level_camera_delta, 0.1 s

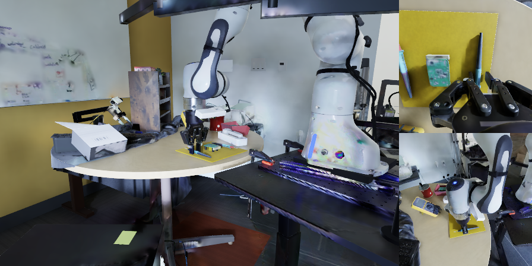R -20 286 988, 0 100 0, -72 0 -69, 33. Camera 304, 0 21 98, 100 1 0

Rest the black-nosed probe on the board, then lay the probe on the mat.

R500500502500499500467
